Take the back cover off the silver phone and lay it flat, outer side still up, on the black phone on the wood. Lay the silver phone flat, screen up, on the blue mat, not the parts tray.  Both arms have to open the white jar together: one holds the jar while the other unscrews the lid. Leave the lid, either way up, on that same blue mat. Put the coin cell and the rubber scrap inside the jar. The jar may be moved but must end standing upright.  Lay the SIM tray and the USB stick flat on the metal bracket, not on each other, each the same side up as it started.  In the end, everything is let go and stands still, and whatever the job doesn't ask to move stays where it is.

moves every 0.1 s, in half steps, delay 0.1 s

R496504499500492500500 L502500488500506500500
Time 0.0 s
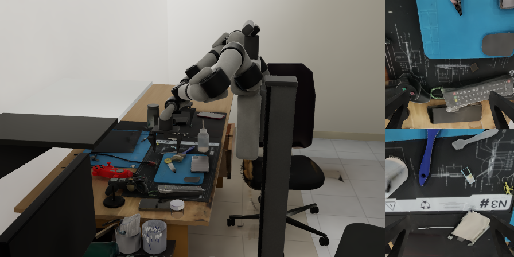C520 R485682753500600501401500517089e545593797 L471680661499600499599500486089e516592599

R488508498500484502500 L508502475500512498500
R480530499500466500460 L513502439498526500483
R471550498500452500460 L522504414498540498483
R469576496500444498460e466528491 L525508381496546499492e598426490
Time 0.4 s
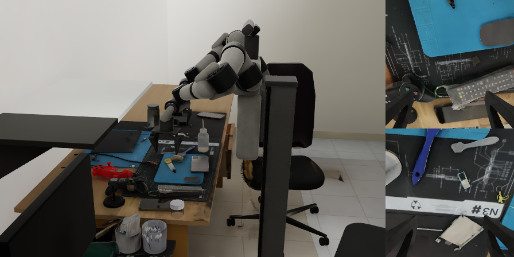C520 R481685752499600501400499499064e544594797 L473679656499600501595502469075e523587597

R469596493498440498476e456544488 L523510367496552501500e591436499
R473592492498452498492 L517510366496552503500
R476580489498466500500 L514514373499554504500
R486554486498480502500 L524530377500554500500
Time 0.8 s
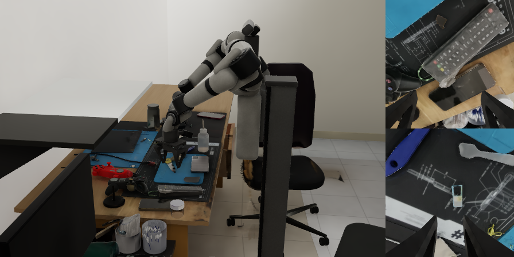C520 R476702753501600502407502463029e538601795 L477682631499600500575501433071e539577595

R494532489498492502500 L528538377498552498500
R497512490 L528546389498550498500
R497506494 L529548395499550496500
R497506496 L524548418499540496500
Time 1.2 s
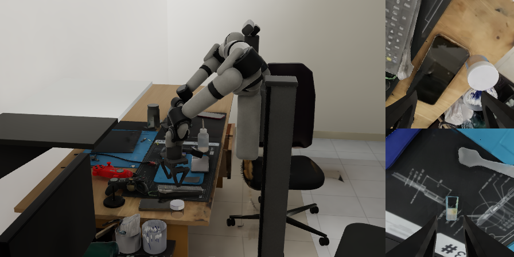C520 R475707752501600501410501457029e535605794 L481688607498600499543500410071e540577595

R497504496 L518546443502530498500
R497504494 L513534476504518497500
R499504494 L510524488499506496500
L506512501
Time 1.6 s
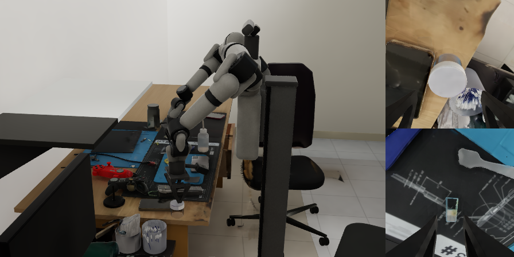C520 R475708752500600501410501457029e535605794 L484695596499600499526500403071e536580594

L504508501
L504504497
L504504497
L504504497
L504506497
L504504499
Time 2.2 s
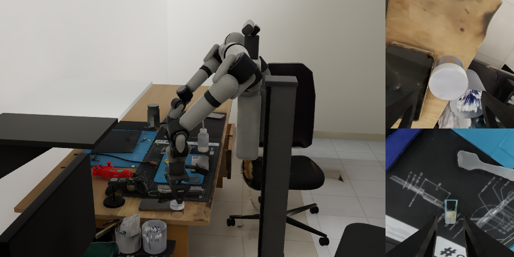C520 R475708752500600501410500457029e535605794 L484696596500600499526499403071e535580594

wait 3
R498502500
R500506500500502500500
R500512500500504500500 L498502500502500500495
R500518500 L498506502502500500495
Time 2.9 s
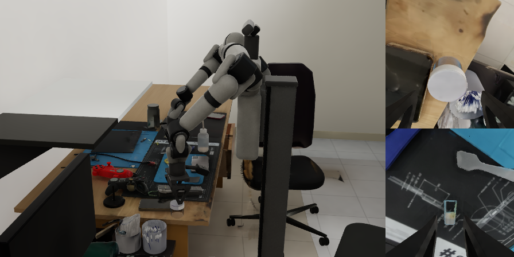C520 R475709751500600501410500457029e535606794 L484697596500600500525500403070e535581594

R500518502500504498500 L496514501500500500495
R500516500 L494520501
R500512500 L494524499
R500510500 L494522499
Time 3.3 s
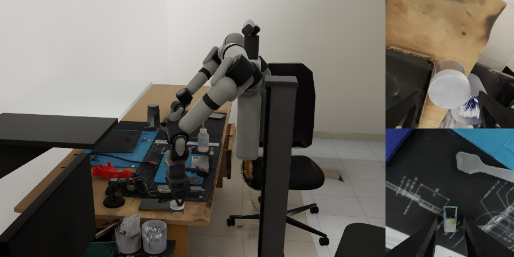C520 R475712752501600500409501458029e534608793 L484700596501600500525500403065e533582594

R500510500 L496516499
R502512500 L496510499
R502512500500502500495 L495504497498500502495
R502512500500502500495 L495502497498500502495
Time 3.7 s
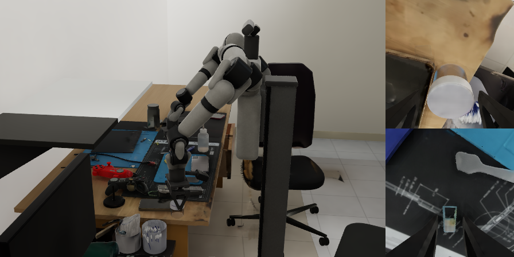C520 R474712751501600500409501458027e534608793 L484702597501600500525500403063e532584594

R502512502500502500494 L498500498500500500494
R504510501500502500494 L498500498500500500494
R505510503500502500494 L498500498500500500494
R509510505502502498494 L498500498500500500494
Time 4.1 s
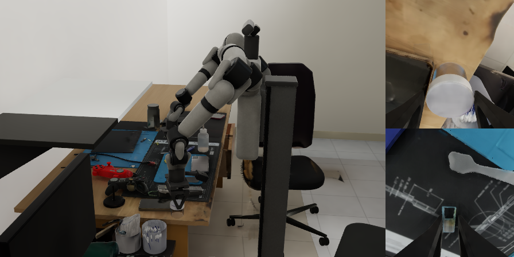C520 R473712751499600500409499459016e534609793 L484703596500600500525500403054e532584594

R511510504502502498495 L498500498500500500494
R511510504502502498495 L498500500500500500494
R511508506502502498495 L500500500500500500494
R511506506501502496495 L500500500500500500495
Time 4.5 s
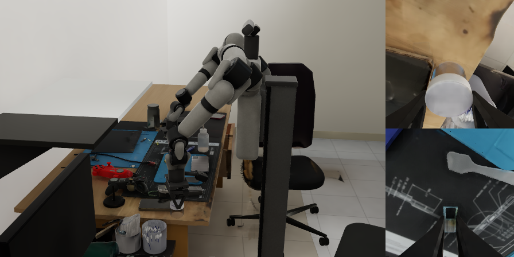C520 R473712751499600500409499459013e534609793 L484703596500600500525500403049e532584594

R511506504501502496495 L500500500500500500495
R510500502502500498507 L500494500500500500507
R511494504 L500488500
R510478511502506498500 L501472508500504502500
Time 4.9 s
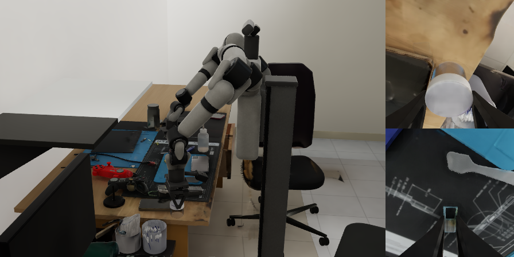C520 R473712751499600500409499459013e534608793 L484703596500600500525500403049e532584594

R509464517500512498500 L500458514498508502500
R502452544500530498500 L498448543497524507500
R502452566502544498500 L497448565498536510500
R503462590504558497500 L500452595500548512500
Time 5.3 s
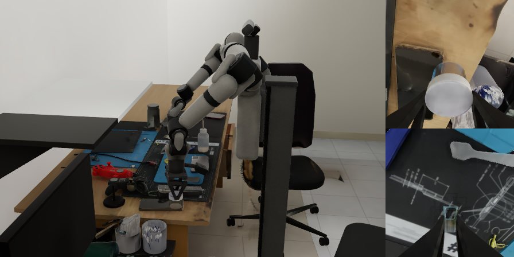C520 R475706756500600499404499472013e537604795 L483695603496600500513500401049e536580594

R506472598502568498500 L499456603498556514500
R505486602500572500500 L499460615500562516500
R511500601500572500500 L499462617502562516500
R517518599501570496500 L499464619506562515500
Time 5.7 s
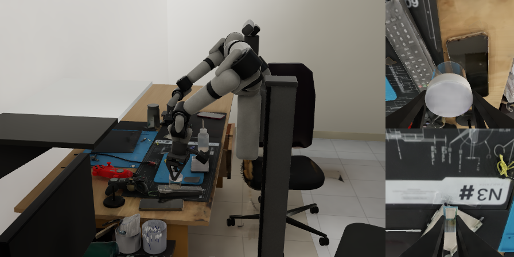C520 R473700774498600499402499520013e543600797 L482687624486599502472498404049e539577595

R516526595499566496500 L498466626508564515500
R510532567500550498500 L501468627510564513500
R513538549500536498500 L503470629510564513500
R511536521497518496500 L503474627512564510500
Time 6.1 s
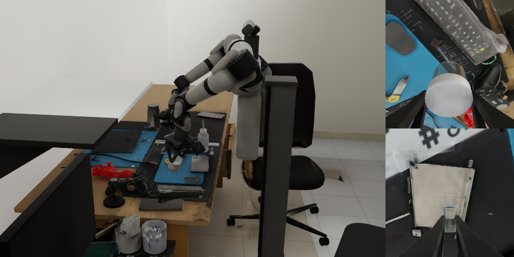C520 R475704792499600501418498558013e544602798 L481680648479597515433497426049e535578596

R506532501497506496500 L505478629513566508500
R501520494 L505480629515566508500
R499512496 L503478633517566508500e421506542
R500506500 L503482633517566506500e415498557
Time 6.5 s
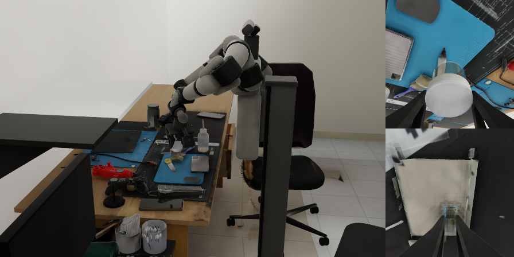C520 R476710794501600499422501562013e543606798 L482677673485593533407498464049e523583599

L494482626515568508500
L492482621517562508500
L503490605514554502500
L502494568508536501500
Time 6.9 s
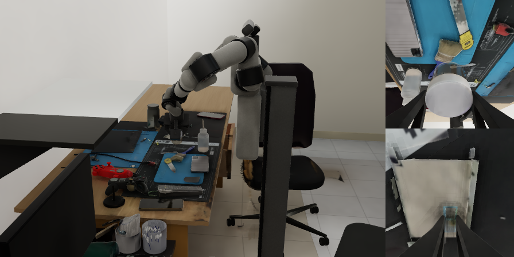C520 R476711794501600500422501562013e542606798 L481674697500588547400496507049e507582612

L501492546505524503500
L503496518502512502500
L499496506e500476524
L498496502e501488510
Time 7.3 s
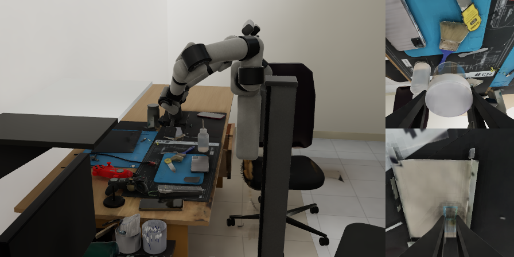C520 R476711794501600500422501562013e542606798 L482674705507587550403495522049e501577623

hold
hold
hold
R500500500500500500514
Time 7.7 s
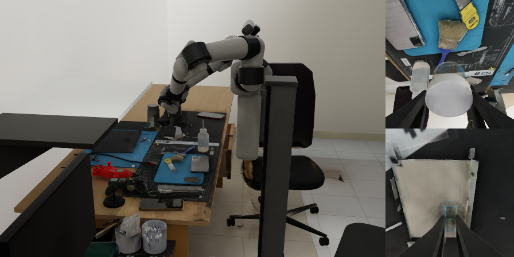C520 R476711794501600500422501562013e542606798 L481673706507587550403495522049e501576624

R500500500500500500509
hold
hold
R500494500
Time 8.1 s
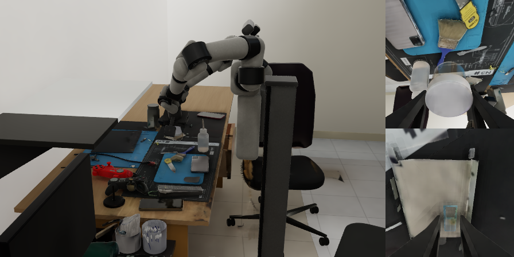C520 R476711794501600500422501562022e543606798 L481673706507587550403495522049e501576624

R500488500
R502468488497498505500
R504452471491494507500
R503436449482490513540
R510432430474486518540
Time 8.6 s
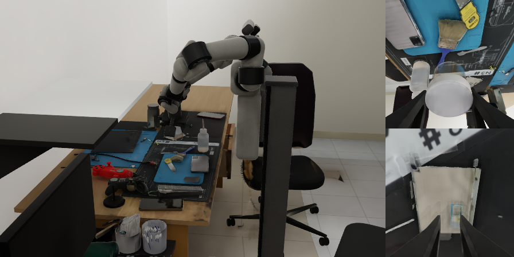C520 R476704789496600495420500560029e546602799 L481673706507587550403495522049e501576624

R515432409469482521539
R518432402467480521520
R517436398462480520508
R517438396460478520500
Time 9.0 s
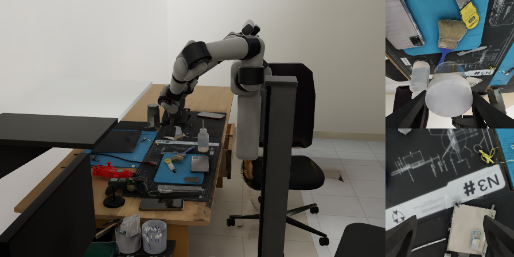C520 R478691769484594470412500547075e554592799 L481673706507587550403495522049e501576624

R517444394460478518500
R518448388458478516500
R519454384456478515500
R523460381453478511500
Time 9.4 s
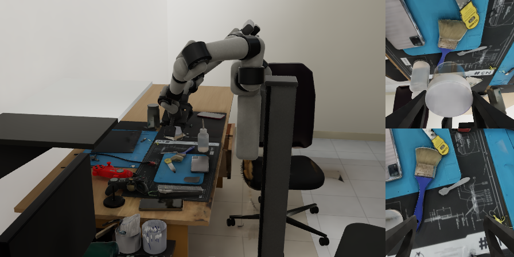C520 R480680746479578441405498532075e558589799 L481673706507587550403495522049e501576624

R523472383454478507500
R519476382458478506500
R518490402468482503500
R515500425478488501500
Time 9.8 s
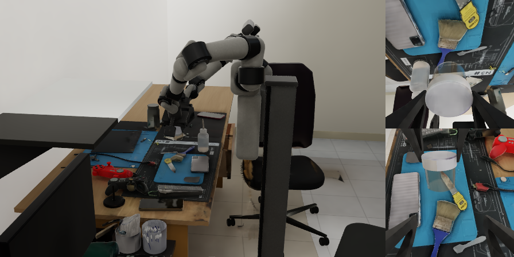C520 R482674724484556419402498519075e555595800 L481673706507587550403495522049e501576624

R510506456488494500500
R506508475
R501504492
R501502496
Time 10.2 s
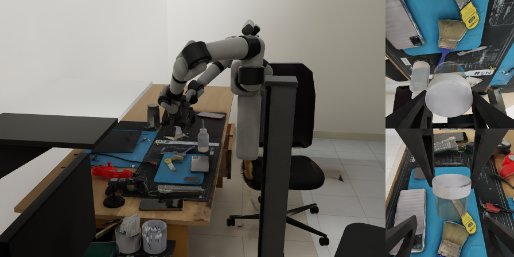C520 R484674716487550414401499514075e552601800 L481673706507587550403495522049e501576624

hold
R504502499
R504502499
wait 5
R500502498 L500500500500500500490
R499504494
R496510486 Le503478520
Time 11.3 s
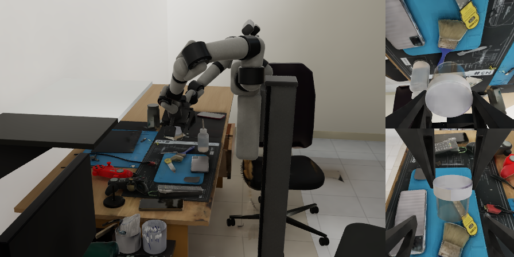C520 R484674716487549414401499514075e551601800 L481673706507587550403495522048e501575624

R493516481 Le504472526
R494518475 L496496503
R494518473 L497496505
R496514472
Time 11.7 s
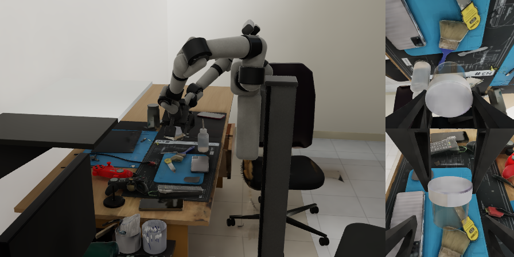C520 R483677712487550414401499514075e549605799 L482673705507587549403495522048e502573627

R496512476 Le505470534
R498508484 Le506466540
R497506490 L496498501
R497504496502500500460 L496498501
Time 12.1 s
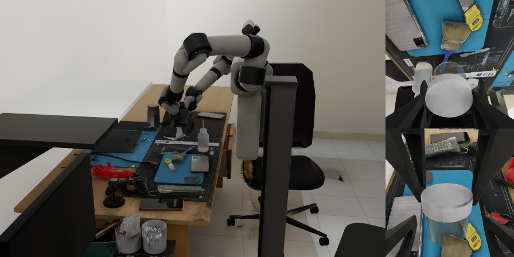C520 R482679708488549414401499514075e547609799 L482674705508587549403496522048e502570630

R498502498502500500460 L499502496
R500500500500500500465 Le504482524
R498498498500500500481 Le504482524
R498498498500500500481
